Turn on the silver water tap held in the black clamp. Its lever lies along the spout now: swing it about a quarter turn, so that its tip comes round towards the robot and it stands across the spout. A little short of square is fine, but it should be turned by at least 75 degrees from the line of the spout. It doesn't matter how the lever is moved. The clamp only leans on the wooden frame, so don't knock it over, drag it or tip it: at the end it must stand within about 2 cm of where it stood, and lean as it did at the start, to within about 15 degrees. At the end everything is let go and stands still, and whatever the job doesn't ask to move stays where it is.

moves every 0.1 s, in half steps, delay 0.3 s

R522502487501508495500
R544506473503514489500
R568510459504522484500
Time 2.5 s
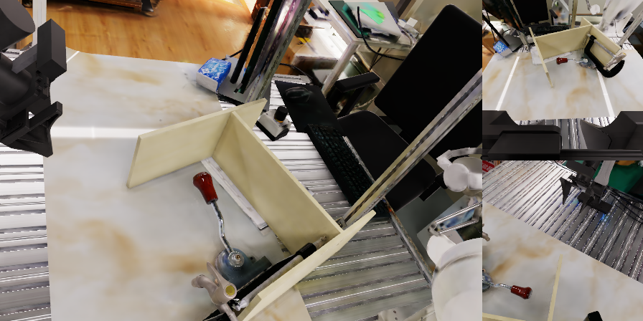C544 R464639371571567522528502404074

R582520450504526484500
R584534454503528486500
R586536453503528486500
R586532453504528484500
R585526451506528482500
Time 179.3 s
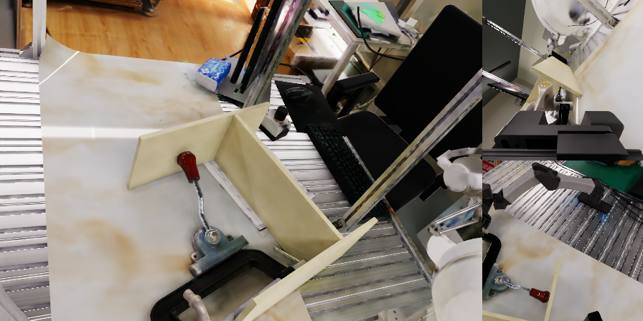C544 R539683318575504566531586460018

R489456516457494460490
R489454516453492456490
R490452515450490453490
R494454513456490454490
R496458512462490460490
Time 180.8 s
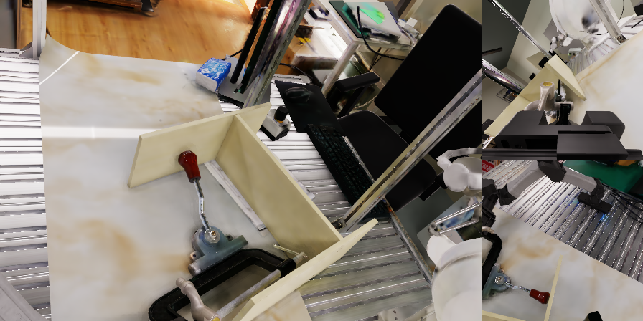C544 R536680320577507563541571442018

R502490499
R501492497
R501494497
R501494497
R501494497
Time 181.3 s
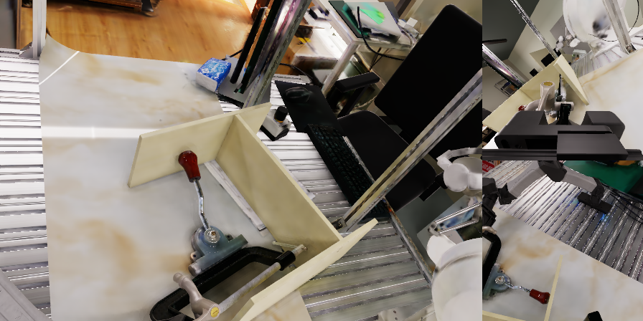C544 R536678321576505565549562439018

R501494497
R501496497
R501496497
R501496497
R501496497
R501496497
R501496497
R501496497500502500490
R501496497495502496490
R505494497489500490490
R507492496483500484490
R512490493475500478490
R514488492469502472490
R519488489465502470490
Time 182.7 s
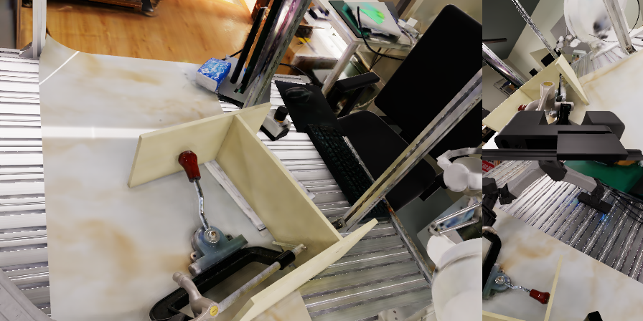C544 R536678321576505565549561438018

R523488484463504469490
R528492481464506471490
R531494479465508470490
R537498476467512473490
R542500472470514474490
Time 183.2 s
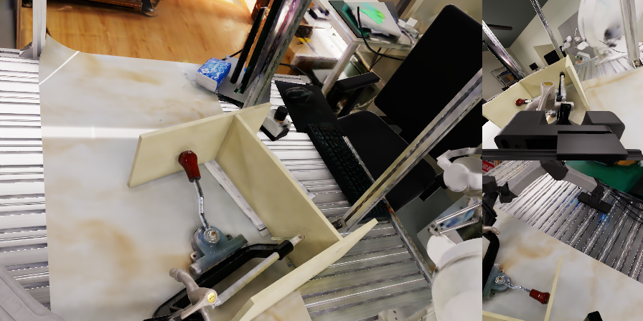C544 R536675322573504568559546434018

R545502470472516477490
R546504468476518480490
R547506465481520484490
R547508465483522487490
R545510463487524489490
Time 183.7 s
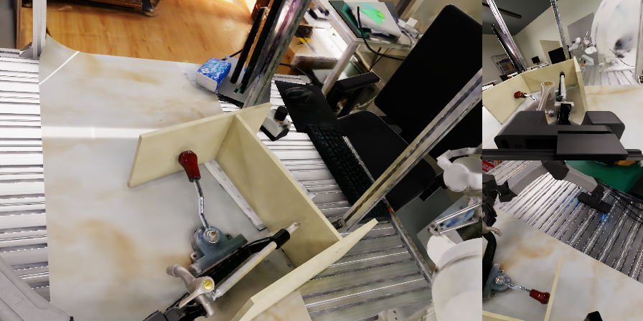C544 R537674323570504572568529433018

R543510462489524490490
R540510462490524492490
R540510462491524494490
R540512462491524494490
R540512462494524494490
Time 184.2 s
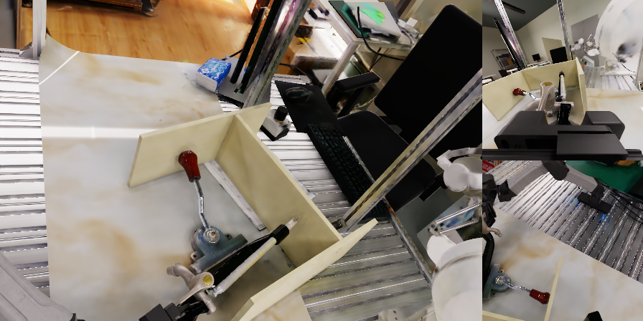C544 R538673323569504573570524433018

R534512463495524496490
R528514469497524499490
R523514472498522501490
R519514474498520501490
R515514475498516501490
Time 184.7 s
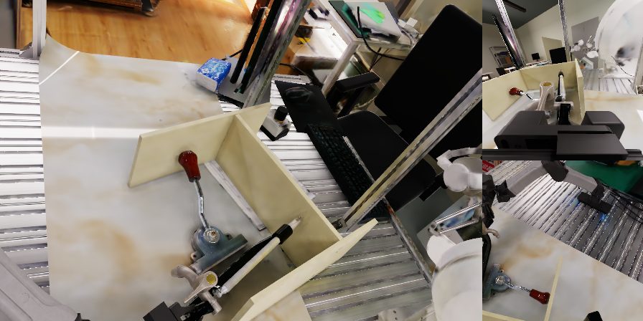C544 R540673323570504572570519431018

R512514477498514501490
R509514480498512501490
R509514480498512501490
R507514481501510502490
R505514485501510502490
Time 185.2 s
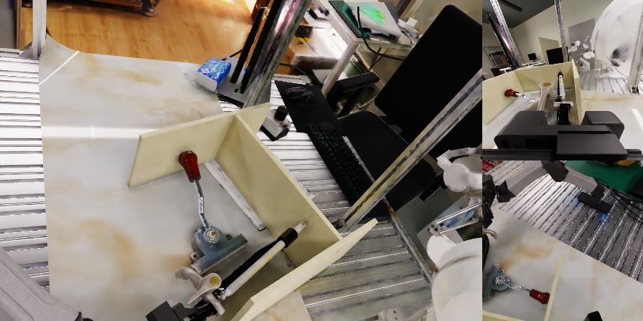C544 R542673322572504569567519429018

R503514486501506502490
R501514490499506503490
R499514491
R498514492
R497514495503502505490
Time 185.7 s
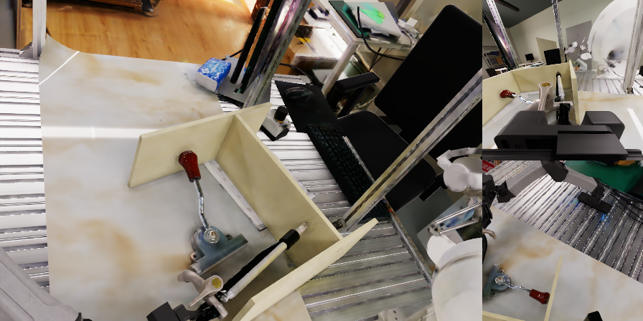C544 R543673321574504567565517426018

R495516496503500505490
R493514497504500507490
R495514499504500507490
R495514499504500507490
R495514499504500507490
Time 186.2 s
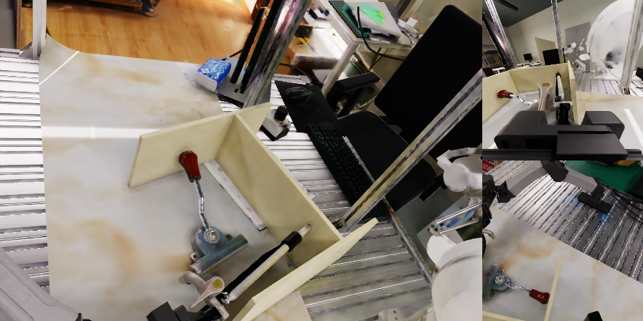C544 R544673320576503565564516425018

R493514500503500505490
R493514500503498505490
R493514500501498506490
R493514500
R498510504
R502506508
R506504510502498503490
R511502514
R515502517
R517502520
R516502523
R516502526
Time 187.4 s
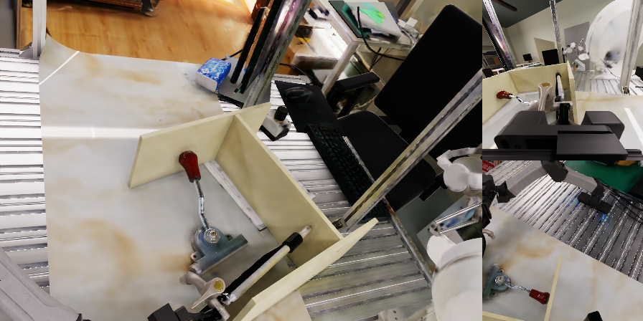C544 R544673320576503565564517425018

R516502526
R514500527
R512500523497500499490
R510500520
R508500516495504499490
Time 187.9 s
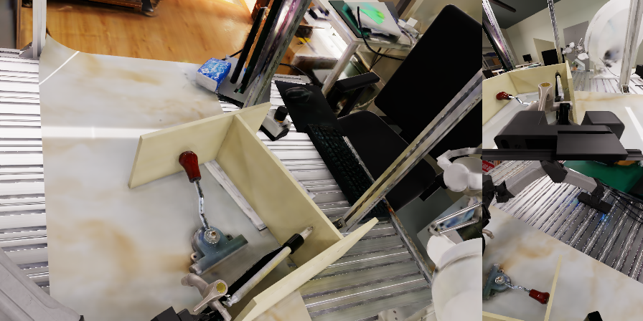C544 R545673319576504565563519425018

R507500512495506499490
R508502509495510499490
R511500507495512499490
R513502506493512500490
R514502503493512500490
R514502503493512500490
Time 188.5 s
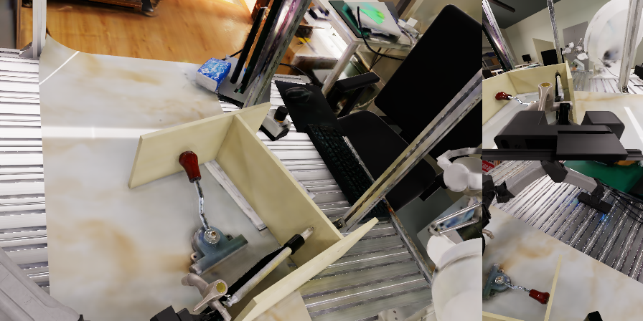C544 R545673319577504564562518424018

R515502505493510500490
R512502504492510498490
R513500506492510498490
R512502504493510500490
R513502506493508500490
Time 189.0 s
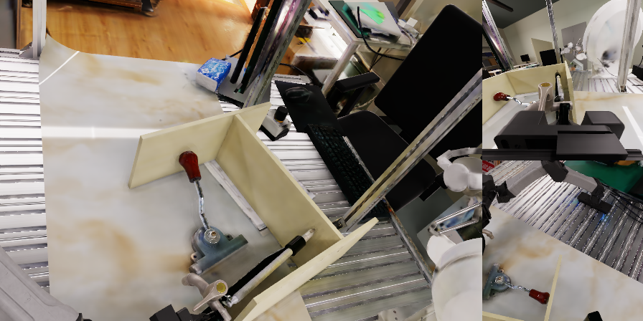C544 R545673319578504563561518423018

R513502506493508500490
R513502506493508500490
R513500506492508498490
R513502506492508498490
R513502506493508500490
R513500506492508498490
R513500506492508498490
R515502510495506499490
R518502515496502500490
R523502519
R526502524
R528502527497500499490
R528502530
R527502533
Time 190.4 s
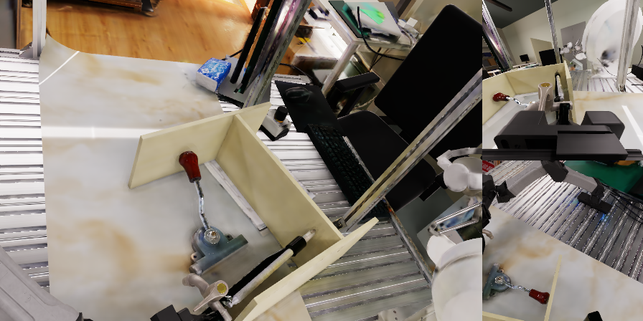C544 R545673319578504562561519423018

R523502535
R522502536
R522502536
R514502531
R507500524
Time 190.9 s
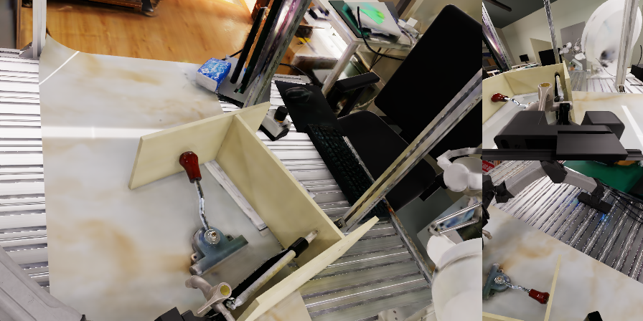C544 R546673318578504562561519423018

R502500520496502498490
R498500515
R495500510
R496500512
R498500508496502500490
R498500504496504500490
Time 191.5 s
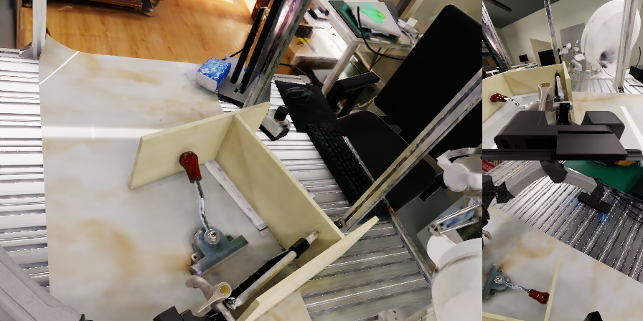C544 R546673318579503561560517422018

R501500502496506500490
R503500498494508501490
R505500497494508501490
R507500496494510501490
R507500496494510501490
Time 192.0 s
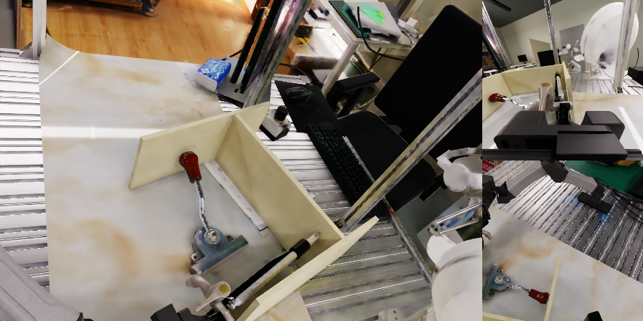C544 R546673318580503561559516421018

R507500496494508501490
R505500497494508501490
R503500498494506501490
R503500498494506501490
R504500500494506501490
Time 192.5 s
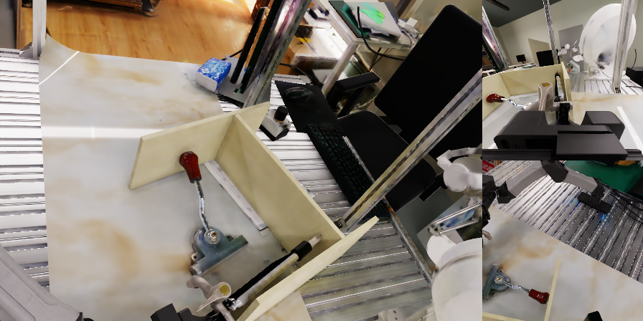C544 R546673318580503559558516420018

R503500498494506501490
R504500500494506501490
R503500498494506501490
R503500498494506501490
R504500500494506501490
R504500500494506501490
R503500498494506501490
R503500498493506500490
R505500497493508500490
R506500494492510498490
R508500493489510497490
R508500493489510497490
R508502493489510497490
R506502494490510499490
R507502496493510500490
R505502497494508501490
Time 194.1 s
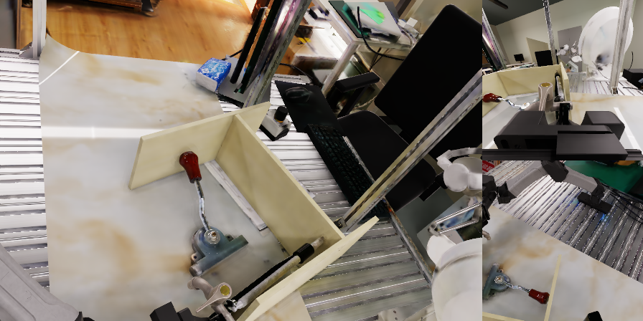C544 R547673317582503558557513419018

R503502498494506501490
R501502502495506503490
R501504502498504504490
R501502502498504504490
R501502502498504504490
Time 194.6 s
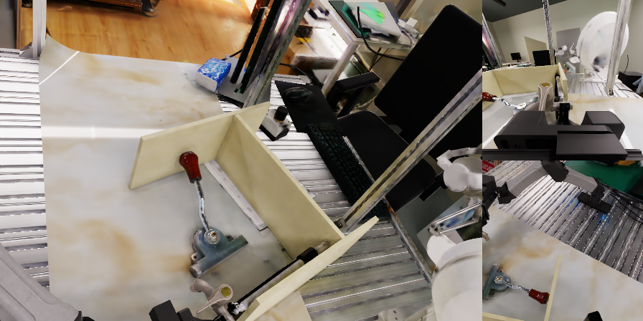C544 R548673316583502555555509417018

R502502503498504504490
R501504502498504504490
R501504502498504504490
R501502502498504504490
R501502502498504504490
R501504502498504504490
R501504502498504504490
R500502504499502505490
R499502505502500508490
R497502507503498510490
R496502509505496509490
R496502509506494510490
R495502510508494509490
R495502510508494509490
R495502510508494509490
R495502510508494509490
R495502510508494509490
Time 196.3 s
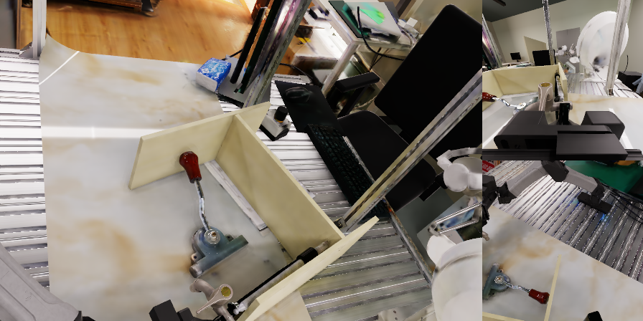C544 R548673316583502555555509417018

R495502510508494509490
R495502510505494509490
R495502510503494505490
R495502510502494503490
R495502510502494503490
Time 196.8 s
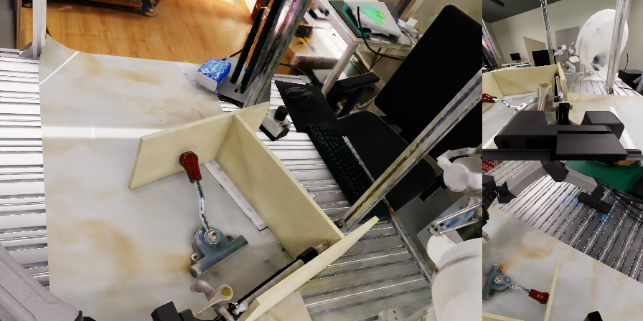C544 R548673316583503555554512417018

R495500510502494503490
R495500510501494502490
R495500510501494502490
R495500510500494500490
R497502507500496500490
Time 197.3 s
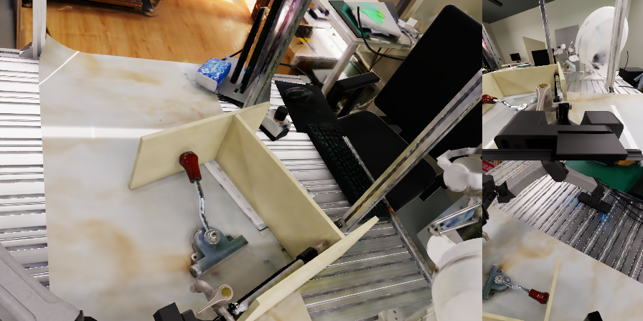C544 R548673316583504555554514417018

R498504504497498499490
R498504504497498499515
R498504504497498499515
R498504504497498499514
R495502515500494500500
R498500524502492499500
R499498522502494499500
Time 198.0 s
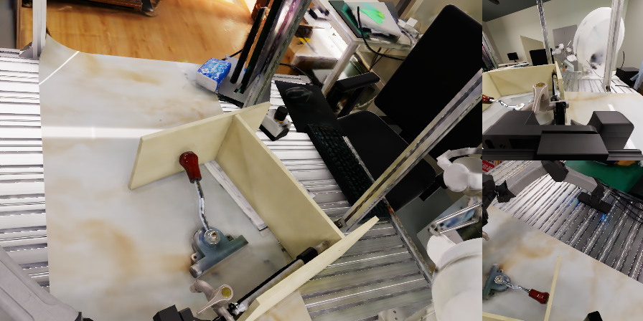C544 R548673314585505553552513416034

R499500522502494499500
R499500522502494499500
R499500517
R498500513
R499498510
R499496510
R499496510
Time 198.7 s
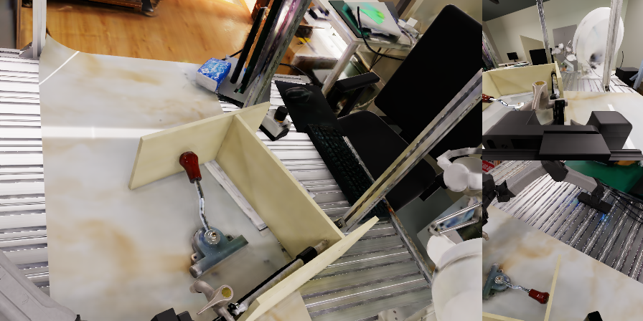C544 R548673313585505553552512416032

R499498510
R500498507
R499498505
R500498500
hold
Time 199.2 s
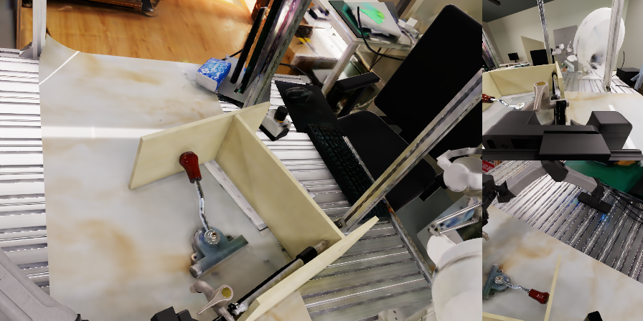C544 R548673314584504554553513416032

hold
R494498494500500500506
R489498490500498500506
R475500478498498501505
R463494469498496501500
R441490461494500501500
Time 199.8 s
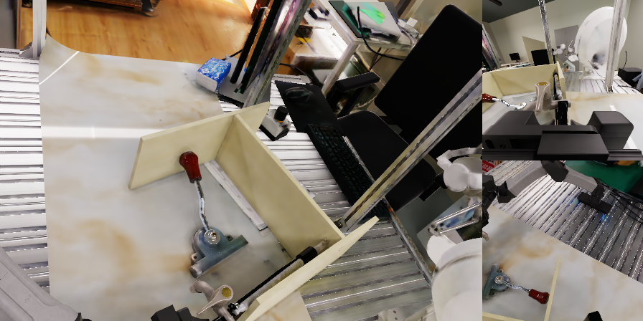C544 R547674315584504555554513417036

R427472448490502499500
R423452474484508496500
R432432504479508492500
R447426525476508491500
R468436543475512489462
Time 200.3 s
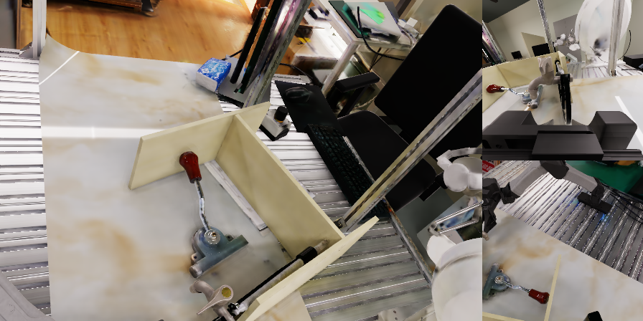C544 R536684313582511556553522418038

R476454557475514494462
R479470557477516497475
R484476559478518499500
R491474555479520496500
R495468545480522494500
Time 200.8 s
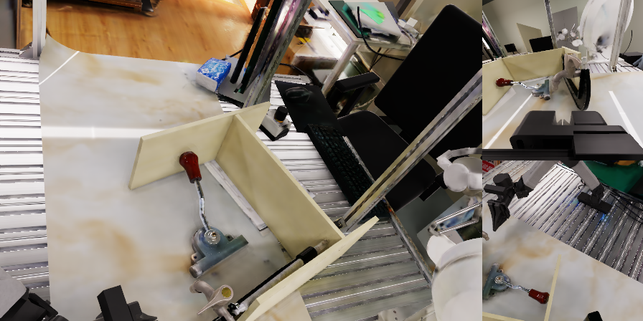C544 R523682322583519552550517415001

R501464548481522493500
R506464552481522493500
R508462549483522491500
R512464554485522490500
R514466554488522491500
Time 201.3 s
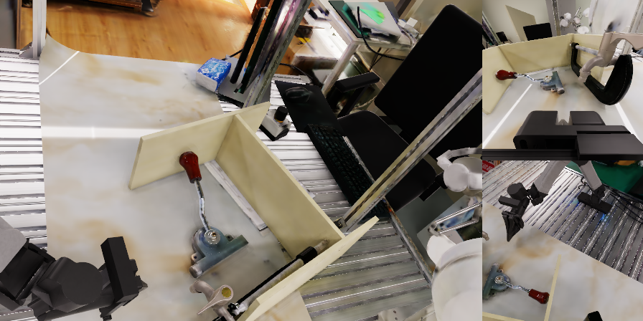C544 R518687338584529546544514411000

R517466548489522490500
R526466550490522492500
R531466551490522492500
R536468548491522494500
R550474547492522495500
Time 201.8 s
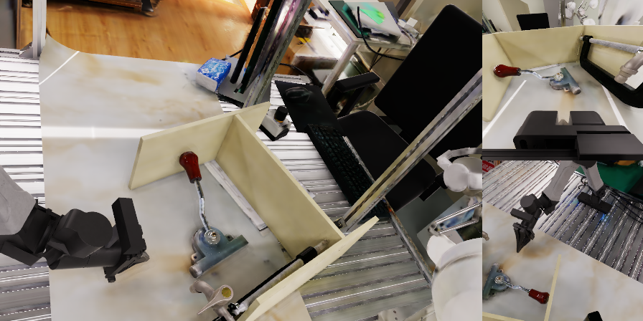C544 R517690354585535539539508408000

R562482544493522497500
R561498538494520501500
R535510516494518506500
R529516506495514508500
R532510502497512507500
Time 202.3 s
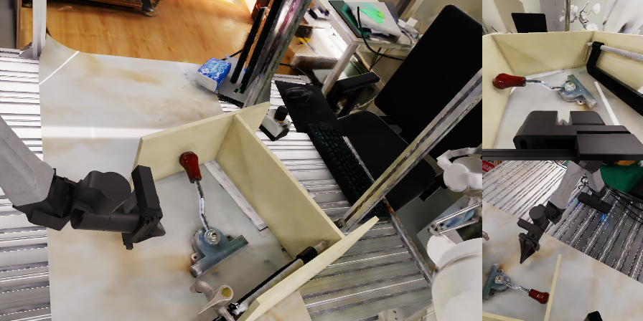C544 R524688369589533532533503406000

R541502506498510504500
R536498506497510502500
R526496508497508502500
R521498508498506504500
R519498505498504504500
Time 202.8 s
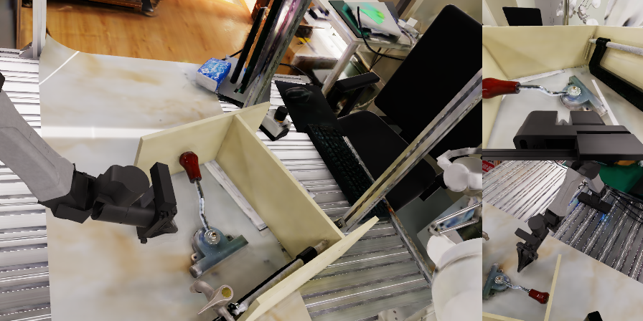C544 R530691373589536527528502404000

R522496501
R521496499
R522496501
R518496503
R513496502
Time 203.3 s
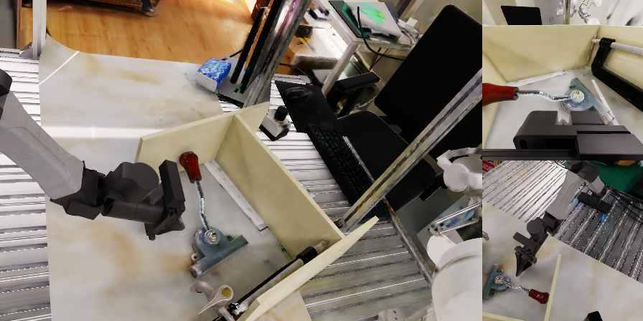C544 R534692376589536527528502404000

R509496499
R507494496
R509492495
R509492495
R509492495
